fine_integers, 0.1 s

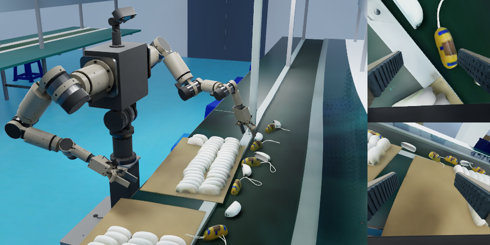R 290 -448 109, 93 0 -38, 11 -95 27, 76. L 582 357 45, 28 25 -93, 80 -59 8, 76. Camera 948 -1674 861, -32 88 -34, 94 34 0
28958,-44819,10906,24479,3751,16500,7560,58204,35744,4540,-26575,-13735,-5586,7560

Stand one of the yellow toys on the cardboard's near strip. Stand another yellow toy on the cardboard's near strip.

28958,-44819,10906,24479,3751,16500,7560,60357,34499,4414,-25833,-14154,-7043,7560
